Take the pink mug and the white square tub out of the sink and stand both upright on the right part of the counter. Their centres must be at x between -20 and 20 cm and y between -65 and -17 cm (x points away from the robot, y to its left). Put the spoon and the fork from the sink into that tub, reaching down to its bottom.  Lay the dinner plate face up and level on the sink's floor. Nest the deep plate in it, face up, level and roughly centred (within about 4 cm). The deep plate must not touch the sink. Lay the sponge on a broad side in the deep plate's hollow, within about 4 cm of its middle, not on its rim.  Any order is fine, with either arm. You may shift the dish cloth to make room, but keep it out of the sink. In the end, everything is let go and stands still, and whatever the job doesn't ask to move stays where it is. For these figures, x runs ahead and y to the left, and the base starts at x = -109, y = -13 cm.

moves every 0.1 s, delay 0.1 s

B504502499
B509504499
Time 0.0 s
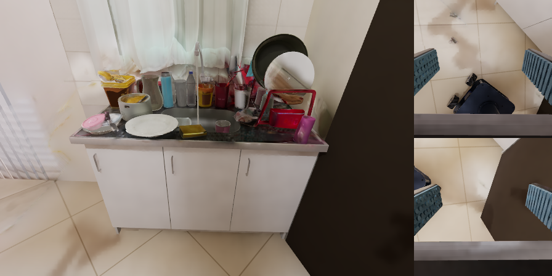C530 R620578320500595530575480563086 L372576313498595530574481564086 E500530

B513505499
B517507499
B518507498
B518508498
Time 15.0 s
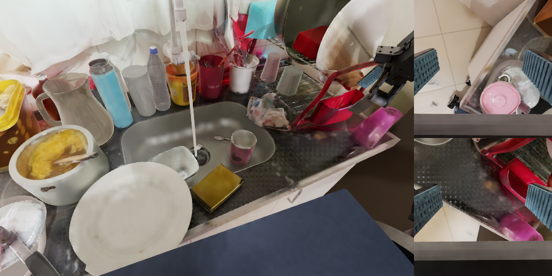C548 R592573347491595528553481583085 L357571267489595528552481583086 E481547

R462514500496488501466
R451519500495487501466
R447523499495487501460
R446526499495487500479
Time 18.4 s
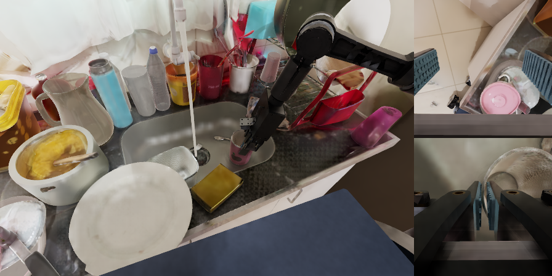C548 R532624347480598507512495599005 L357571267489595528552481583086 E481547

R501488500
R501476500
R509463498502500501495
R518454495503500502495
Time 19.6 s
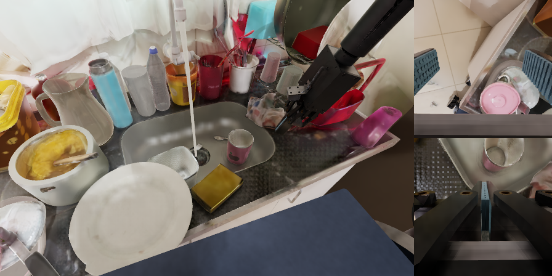C548 R553594342478597511510491599000 L357571267489595528552481583086 E481547

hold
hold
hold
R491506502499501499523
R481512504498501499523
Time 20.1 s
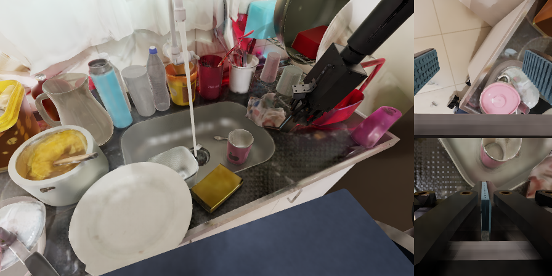C548 R554594342478597511511492599001 L357571267489595528552481583086 E481547

R471522507498500499532
R464530509498500499517
R464533508498499499510
R466532507
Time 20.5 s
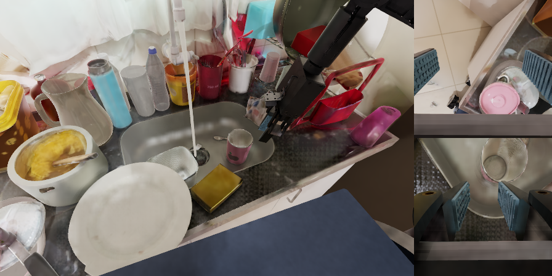C548 R541604345479598508512494599033 L357571267489595528552481583086 E481547

R475524505499500500500
R483516503
R492508502
R498502500
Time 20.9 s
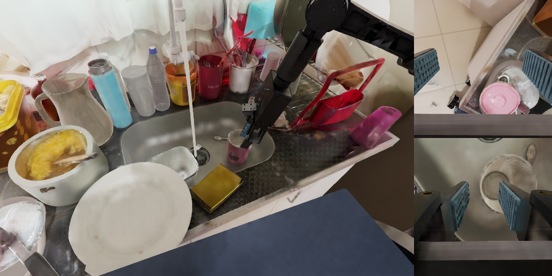C548 R531613347480598507512496599034 L357571267489595528552481583086 E481547

hold
hold
R498507500
R496513500
R497513499
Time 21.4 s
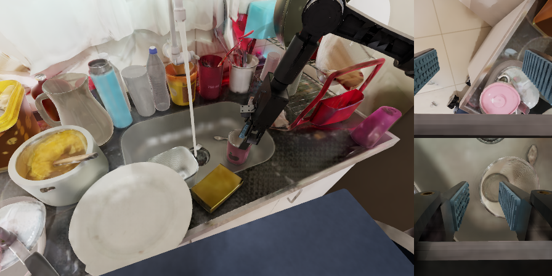C548 R530615348479598507512496599034 L357571267489595528552481583086 E481547

R499512499
R500507500
hold
hold
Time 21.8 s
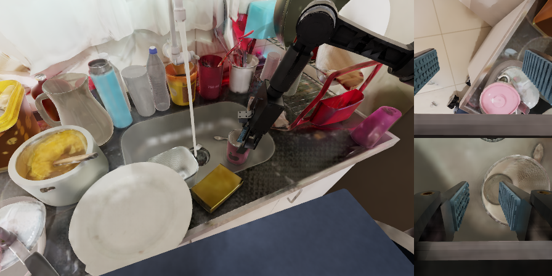C548 R530619347480598507512496599034 L357571267489595528552481583086 E481547

hold
R500506500499500500495
R500512500499499500495
R500513499500499500490
R500512499500500500495
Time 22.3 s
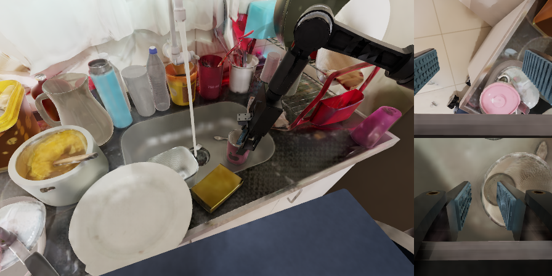C548 R530622347479598506511496599028 L357571267489595528552481583086 E481547

R500507500500500500473
R500502500500500500476
R500500500500500500488
R500500500500500500495
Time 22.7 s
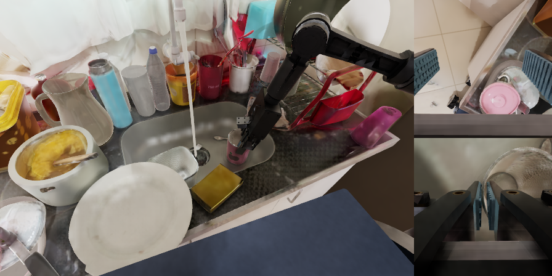C548 R530624347479598506511496599005 L357571267489595528552481583086 E481547

R500500500500500500495
R500500500500500500495
R500488500
R500475500
R511463497
R522454494502500500495
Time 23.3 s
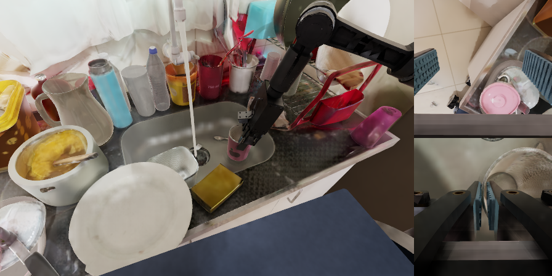C548 R530619348479598506511496599005 L357571267489595528552481583086 E481547

R530452494
R535452493503500501495
R544463493
R552474493500501501495
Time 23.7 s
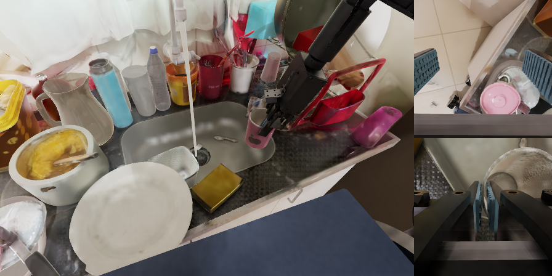C548 R542597345479597509510493599005 L355570266489595528551481584086 E481547

R556488492498501501495
R558498492497501500495
R559500491
R559498490498501500495
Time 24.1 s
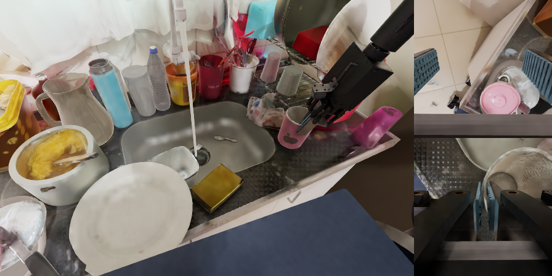C548 R563592342479598506510496599005 L355570266489595528551481584086 E481547

R559496491
R559496491498501500495
R555500502
R551503513501501500495
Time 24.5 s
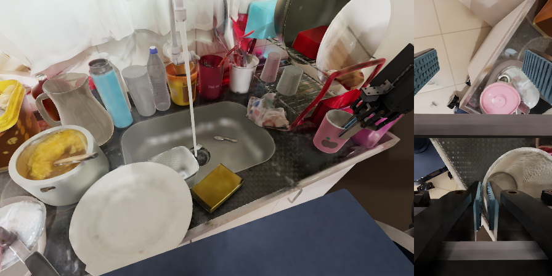C548 R592591339480598504509498600005 L355570267489595528551481584086 E481547

R536509515
R521514513502501501495
R510513507
R503512501
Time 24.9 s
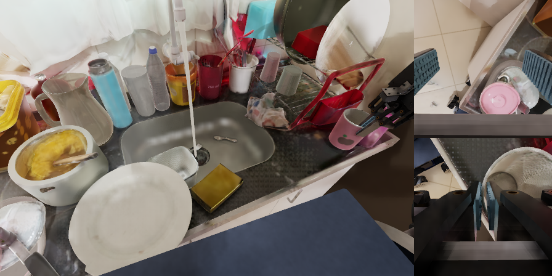C548 R608596343480598506511496599005 L357571267489595528552481583086 E481547

R500507499499500500519
R500502500499500500519
R500501500500500500517
hold
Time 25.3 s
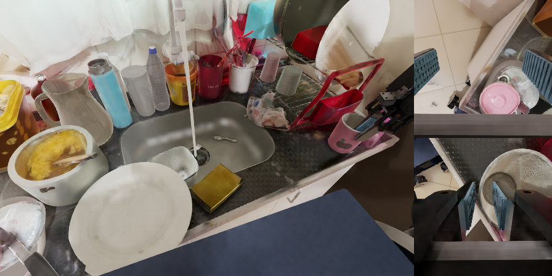C548 R609599343480598506511496599019 L357571267489595528552481583086 E481547

hold
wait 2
R500487500
R500474500
R485472500499507499500
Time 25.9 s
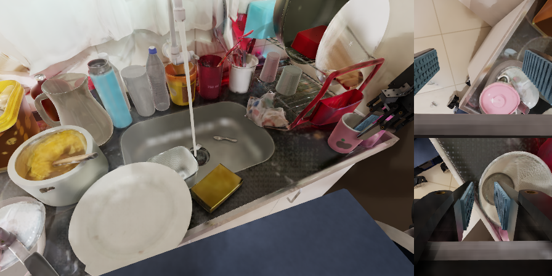C548 R609595343480598506511496599023 L357571267489595528552481583086 E481547

R471474499497514499500
R455487498496514499500
R443500497496514499500
R439507497496511498507
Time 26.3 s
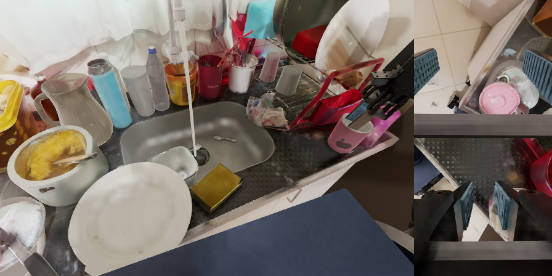C548 R597587342481598505529500596023 L357571267489595528552481583086 E481547

R438509497496509498507
R438511496496510499508
R439511496497509499505
R439512496497509498506
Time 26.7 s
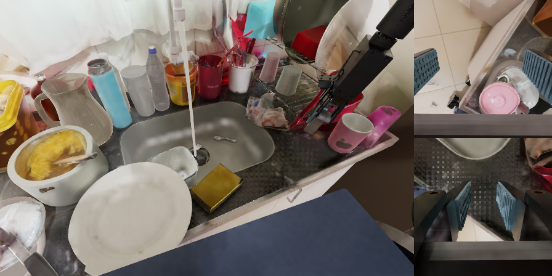C548 R567591341484599503549506587029 L357571267489595528552481583086 E481547

R439512496496509498500
R438513496497509499500
R439514496497509499500
R439515496497509499500
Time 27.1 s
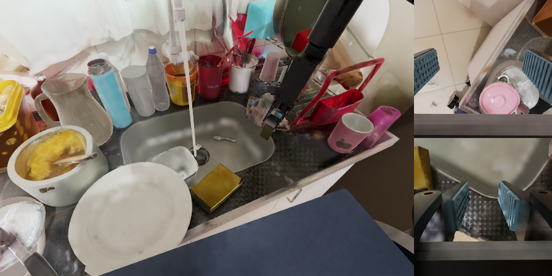C548 R544595340486599500561509579033 L357571267489595528552481583086 E481547

R438516496497510499500
R440518496496511499500
R440521496496512499500
R446523496496512498500
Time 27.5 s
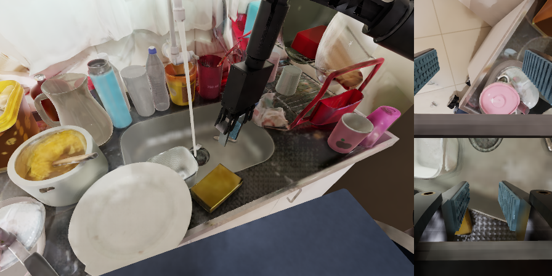C548 R514603339486599496575513564033 L357571267489595528552481583086 E481547

R450525495496512498500
R463520496497510499500
R476514497497506499500
R488507499499503500500
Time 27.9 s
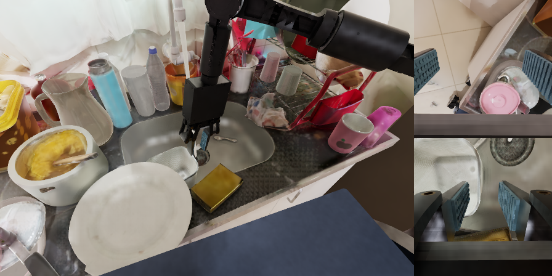C548 R495611337487599493585514550033 L357571267489595528552481583086 E481547

R497502499
hold
hold
hold
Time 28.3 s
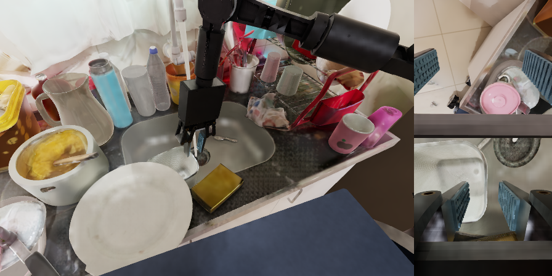C548 R491611338488599493586514549033 L355570266489595528551481584086 E481547

R499508498499499500500
R497515496
R498516497
R500514500
R500508500
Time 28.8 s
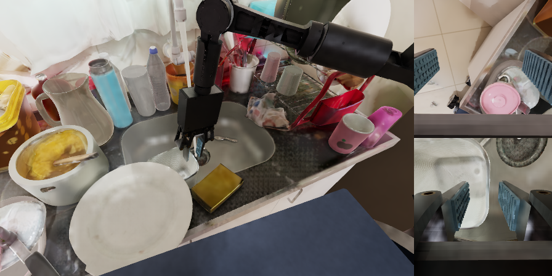C548 R491616337487599492585515550033 L355570266489595528551481584086 E481547

R500502500
hold
hold
R501506499500499500494
R501512499500499499494
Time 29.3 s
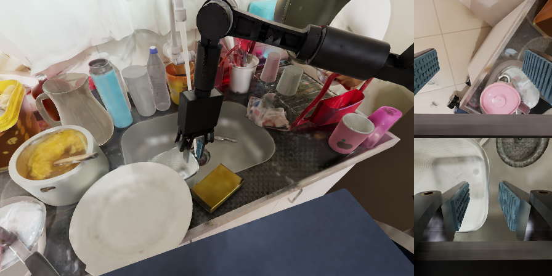C548 R491618337487599492585515550033 L355570266489595528551481584086 E481547

R500512500500499499487
R500511500500499500493
R500507500500500500476
R500502500500500500481
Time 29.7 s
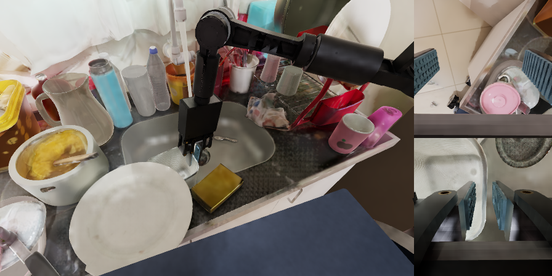C548 R491623337488599492585514551014 L355570266489595528551481584086 E481547

R500500500500500500491
hold
hold
hold
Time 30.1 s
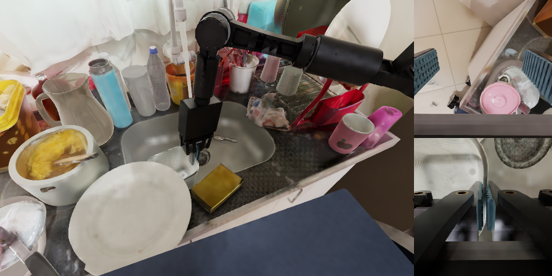C548 R491623337488599493585514551003 L355570266489595528551481584086 E481547

R507499504
R514497508
R518496513
R520495516
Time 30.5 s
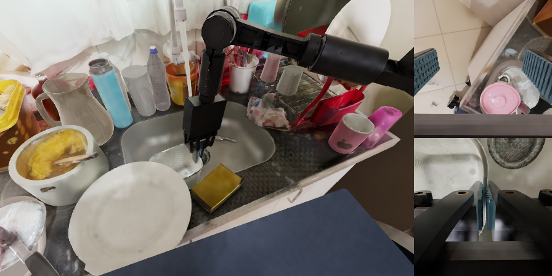C548 R494622340488599493585514551003 L355570266489595528551481584086 E481547

R522494518
R523494519
R527489520
R530484519
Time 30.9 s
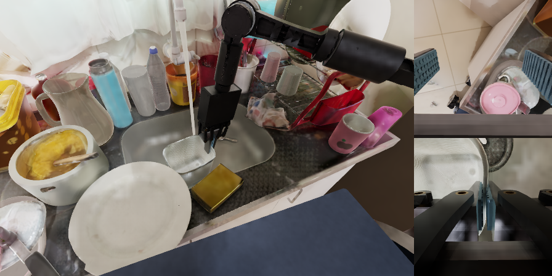C548 R504620348488599493585514551003 L355570266489595528551481584086 E481547

R536472516501501502497
R541461514501502504497
R546460512500503503497
R550462510500503502497
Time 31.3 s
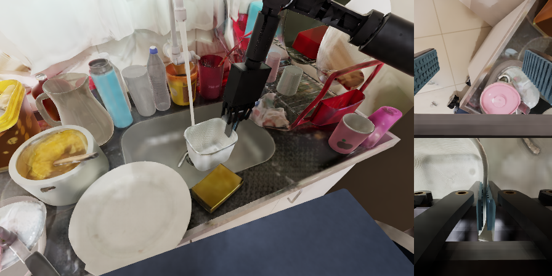C548 R520607354485599493585516550003 L355570266489595528551481584086 E481547

R553470503501502501497
R557477498500503500497
R560483495
R561487494500503499497
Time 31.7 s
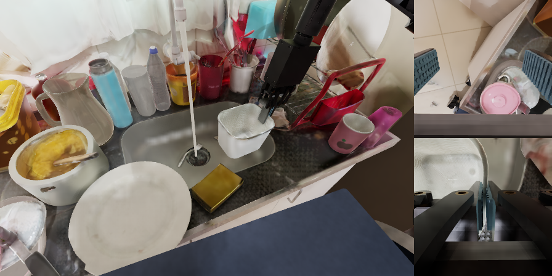C548 R544595355484599494586517547003 L355570266489595528551481584086 E481547

R562491492500504498497
R561494491
R560496491500503499497
R560498492500504498497
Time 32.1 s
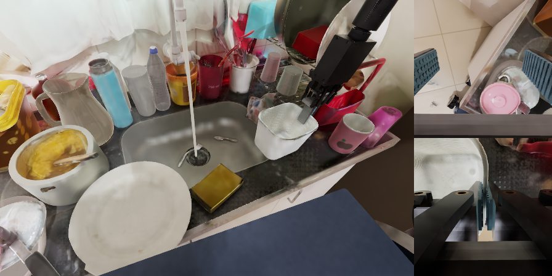C548 R570591351486599494588515545003 L355570266489595528551481584086 E481547

R545507494500503499497
R530515496499503500497
R515516498
R504514499
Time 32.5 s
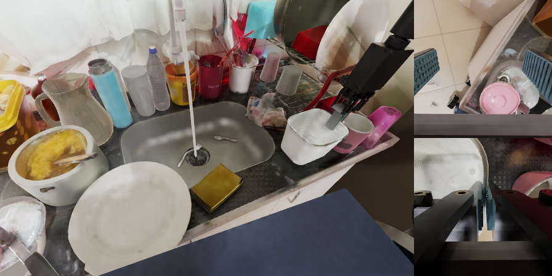C548 R588594349488599494590514541003 L355570267489595528551481584086 E481547

R500507499500500500517
R500502500500500500517
R500501500500500500515
R500500500500500500505
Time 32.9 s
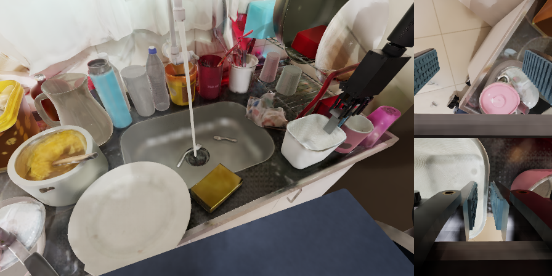C548 R591598347488599494591514540015 L357571267489595528552481583086 E481547

hold
hold
R500489500
R500477500
R489471503501494500500
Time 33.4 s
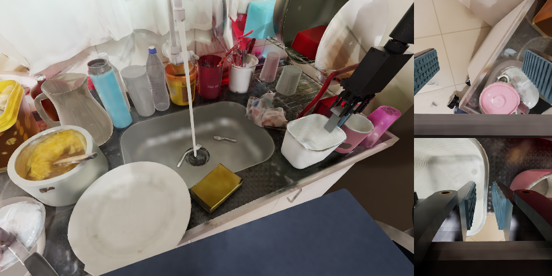C548 R591596348488599494591514540018 L357571267489595528552481583086 E481547

R478470505503488499500
R462481512503483498492
R450493520503479497492
R447504522503480496489
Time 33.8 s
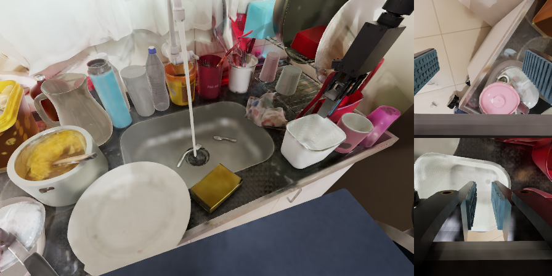C548 R582586350490599495583511554017 L357571267489595528552481583086 E481547

R447511521502483496500
R449520518502485496494
R451527515503486495500
R454534514503487495500
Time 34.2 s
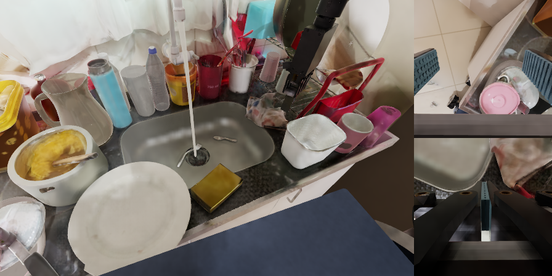C548 R557592360497600498564504577000 L357571267489595528552481583086 E481547

R456538513502487496500
R462542514501489497500
R466546515501491499500
R471548516500492500500
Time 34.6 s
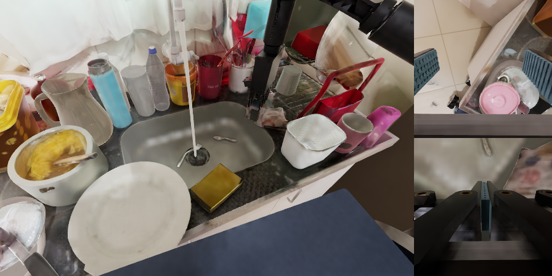C548 R539608367502600501550498587000 L357571267489595528552481583086 E481547

R474550516499493501500
R477548515499494501500
R480544514499494501500
R485532510499496501500
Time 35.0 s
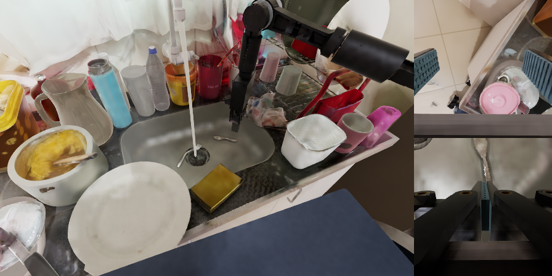C548 R525627375500600500540500592000 L355570266489595528551481584086 E481547

R490522506499497501500
R495511503
R499503501
hold
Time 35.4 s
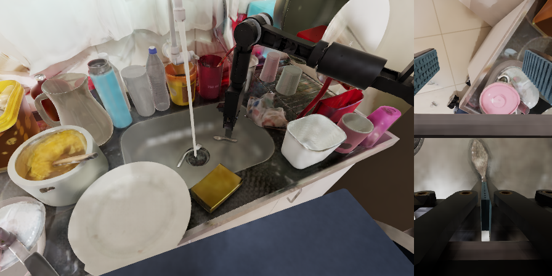C548 R522636377499600499536501593000 L355570266489595528551481584086 E481547

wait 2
R497504500
R494509501
R496510501
R499510500
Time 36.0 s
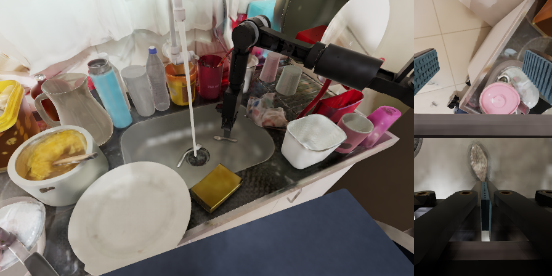C548 R520637378499600499536501593000 L355570266489595528551481584086 E481547

R500508500
R500507500
R500504500
hold
